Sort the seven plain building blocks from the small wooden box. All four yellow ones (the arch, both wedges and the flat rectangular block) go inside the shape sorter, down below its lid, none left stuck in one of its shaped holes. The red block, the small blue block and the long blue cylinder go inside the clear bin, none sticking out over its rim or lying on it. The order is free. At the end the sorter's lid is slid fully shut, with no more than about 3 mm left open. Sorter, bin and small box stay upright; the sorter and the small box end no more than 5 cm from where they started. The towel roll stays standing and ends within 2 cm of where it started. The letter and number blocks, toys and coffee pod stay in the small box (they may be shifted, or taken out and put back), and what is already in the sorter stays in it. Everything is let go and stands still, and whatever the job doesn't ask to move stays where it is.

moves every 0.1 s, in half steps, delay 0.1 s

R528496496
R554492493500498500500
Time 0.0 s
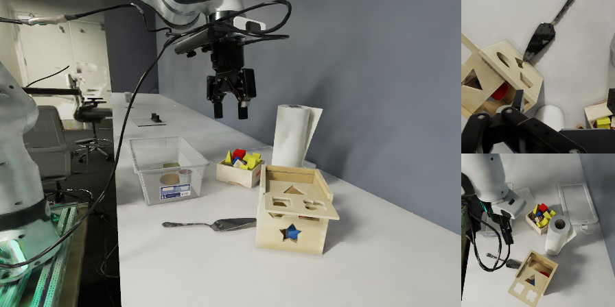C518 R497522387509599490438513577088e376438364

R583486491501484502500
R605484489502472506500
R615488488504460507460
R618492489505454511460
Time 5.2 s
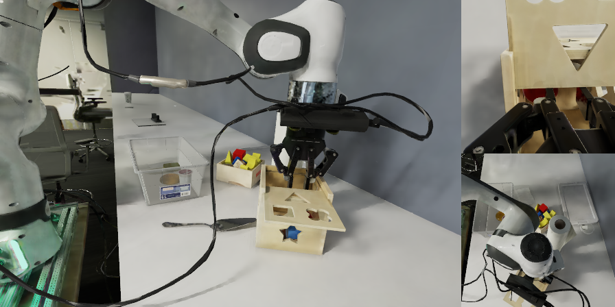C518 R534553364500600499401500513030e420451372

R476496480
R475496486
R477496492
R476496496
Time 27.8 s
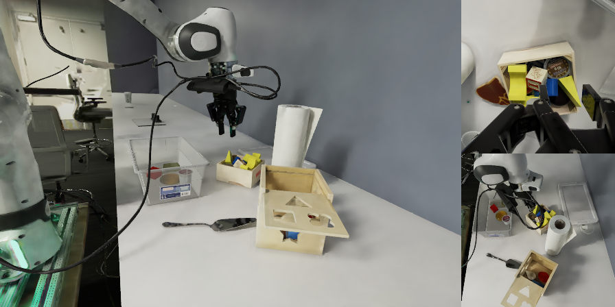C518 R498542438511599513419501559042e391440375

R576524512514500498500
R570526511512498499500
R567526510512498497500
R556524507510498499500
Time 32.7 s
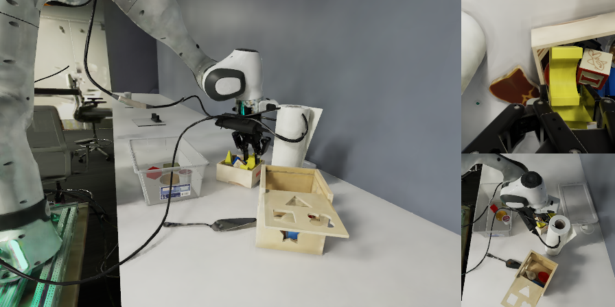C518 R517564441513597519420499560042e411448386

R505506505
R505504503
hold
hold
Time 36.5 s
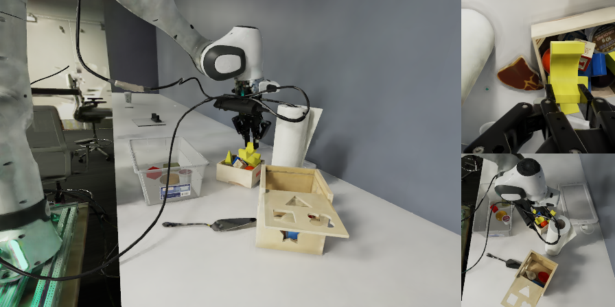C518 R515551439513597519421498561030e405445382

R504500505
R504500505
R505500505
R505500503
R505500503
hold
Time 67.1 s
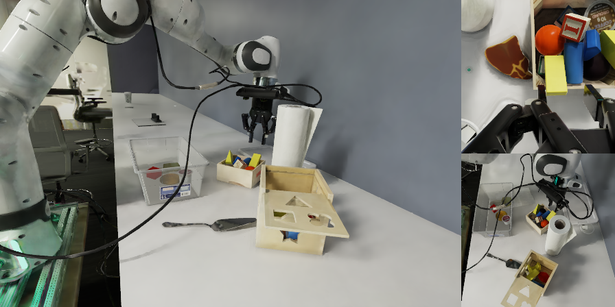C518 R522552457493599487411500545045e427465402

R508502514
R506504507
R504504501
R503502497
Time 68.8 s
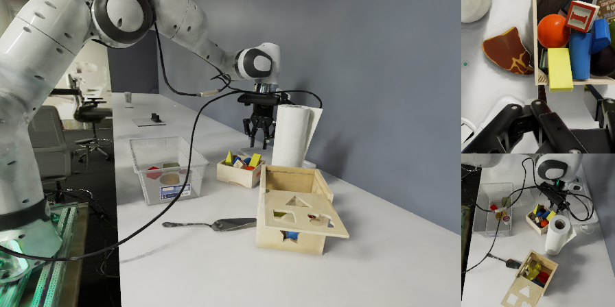C518 R524559458494599488411500545045e429468403

R491528490
R489524491
R489522491
R489522491
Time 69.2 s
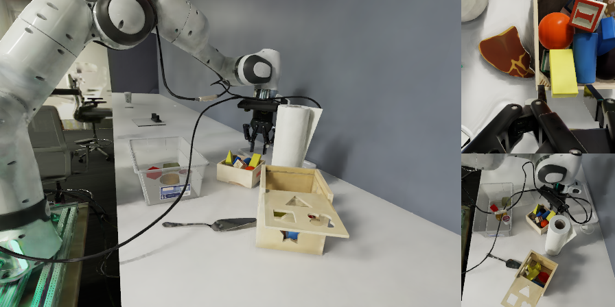C518 R523562458494599488411500545045e429469403

R488524489
R491518490
R491514490
R493508491
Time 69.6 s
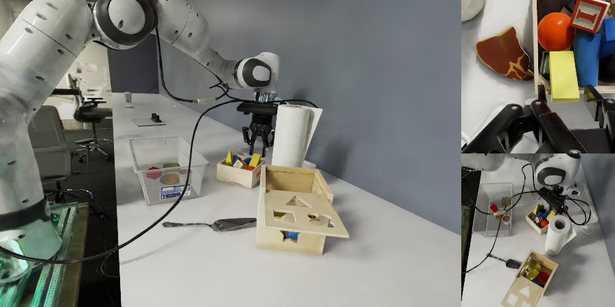C518 R523565457494599488411500545045e429469403

R493504491
R493504491
R493504491
R491504492
R492500494
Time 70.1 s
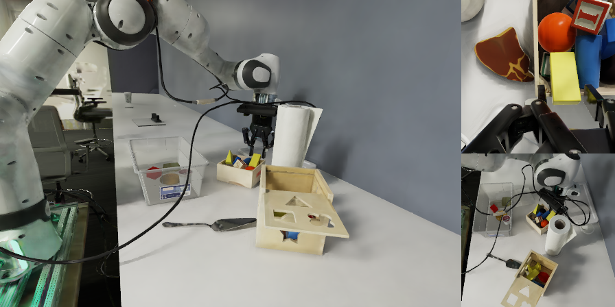C518 R523566457494599488411500545045e429469403

R495496495
R495492495
R495492497
R498494499
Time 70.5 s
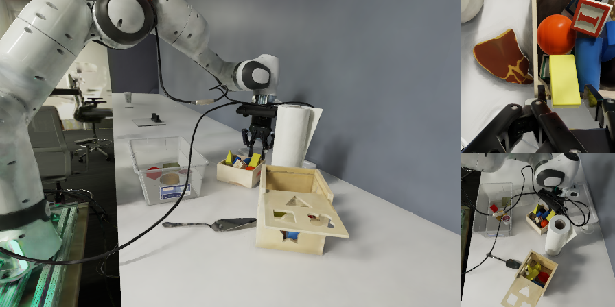C518 R522566456494599488411500545045e429468403

hold
hold
hold
hold
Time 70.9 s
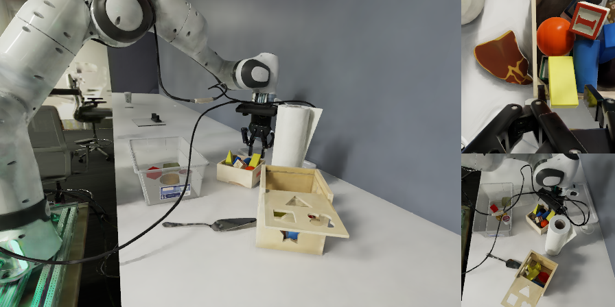C518 R522566456494599488410500544045e428467402

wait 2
R502502501502498499460
R502502501502498499460
R500502500500500500460
R500500500500500500468
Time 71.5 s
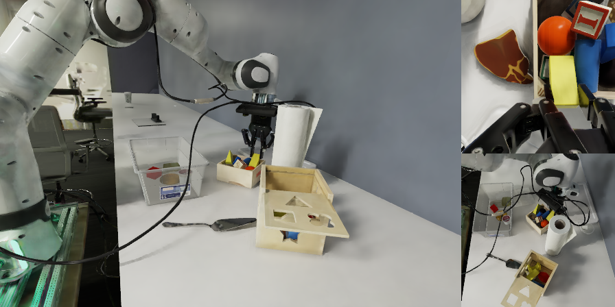C518 R522566456494599488410500544028e428467402

R498500501500500500472
R498500501500500500472
R498500501500500500472
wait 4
R502486501
R505472503
R508452506
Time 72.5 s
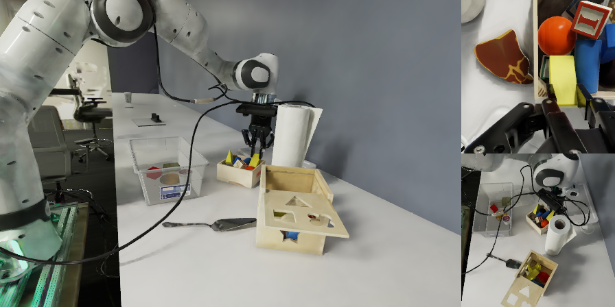C518 R522565456494599488410500544028e428467402

R510434507
R512420507
R512414507
R509438504
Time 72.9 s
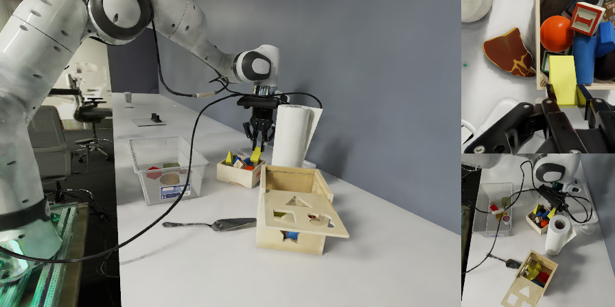C518 R523558457495599489410501544028e428466401

R505462503
R502484501
R502494501
R502496501
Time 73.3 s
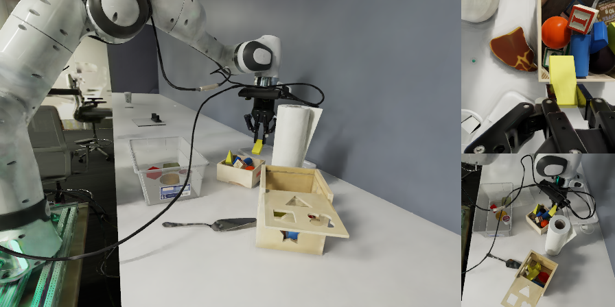C518 R524552457496599489410501544028e427465401

R502494501
R505496503
R507498504
R507504504
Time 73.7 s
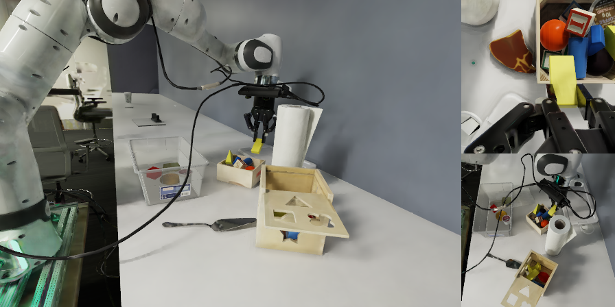C518 R524551457494599488410500544028e428466401

R505506503
R502504501
hold
hold
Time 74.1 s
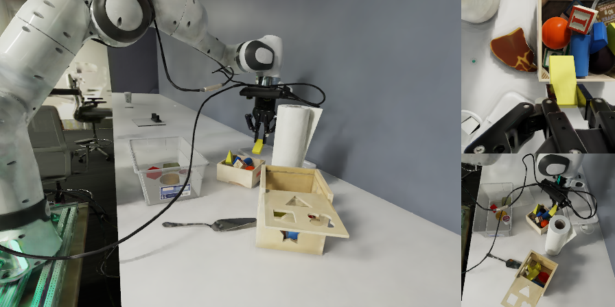C518 R525552457494599488410500544028e428467402

R498496501
hold
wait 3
R491474490500494500490
R488450480500488500490
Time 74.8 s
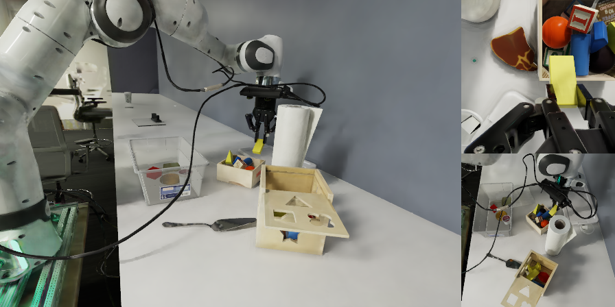C518 R525551458494599488410500543028e428467402

R477434463500482500490
R468426445499480498490
R457434429499476498490
R447448415497474497490
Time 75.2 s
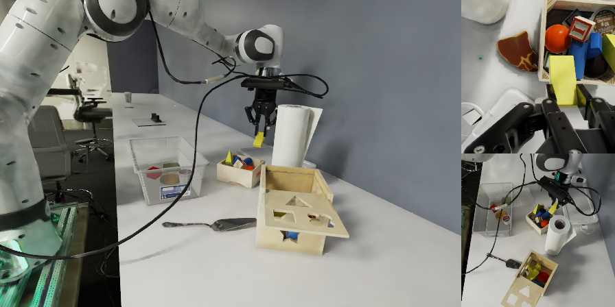C518 R524542453495599489406499535028e425462398

R438460407497472497490
R436470406496470495490
R436476406498470494490
R436482406498468494490
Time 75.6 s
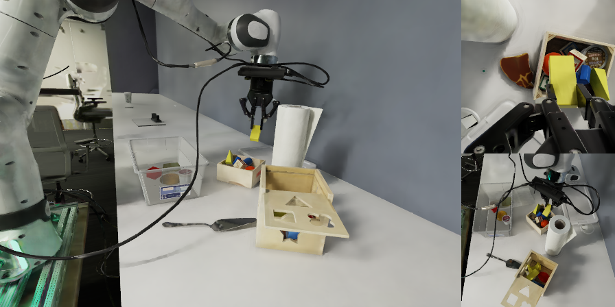C518 R518536443496599487403499523028e418454392

R440484405500468492490
R443486402500468492490
R449486400500466492490
R452486397500466492490
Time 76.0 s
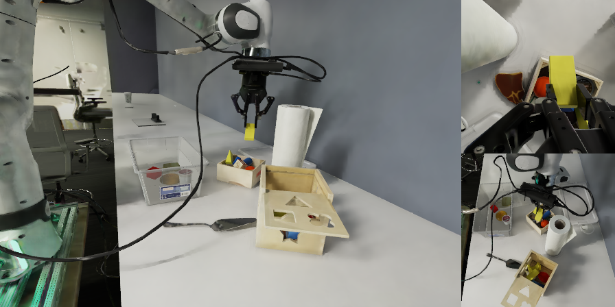C518 R512532431498599486400499508028e408447385

R464488396500466492490
R472490396500466492490
R486494394502468491490
R495498395502468491490
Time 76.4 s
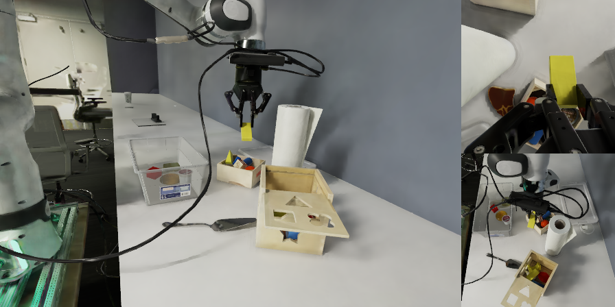C518 R508529416502599486401500489028e399442377

R508500398502468491490
R516502402500468492490
R527504407500468492490
R535506411500468492490
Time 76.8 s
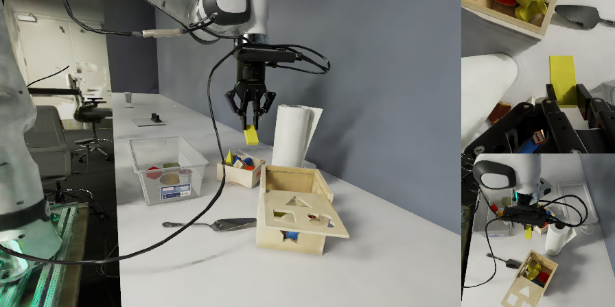C518 R510528403504599487403501476028e395440374

R546508414500468492490
R553512416500468492490
R555514422500470492490
R560520427500472494490
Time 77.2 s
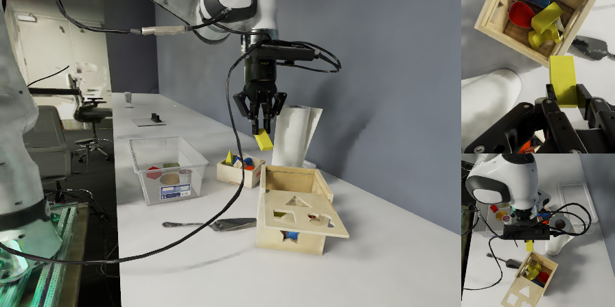C518 R518528389509599488409503459028e396441372

R563526430500474494490
R567532435501478496490
R570536438501482496490
R568550445503488497490
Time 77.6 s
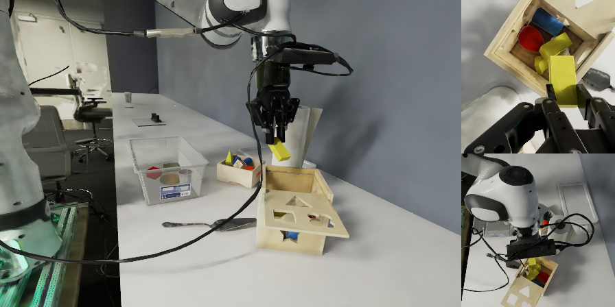C518 R525532378511599487415503448028e400442371

R563562453503494497490
R553578468
R542590480
R534596488
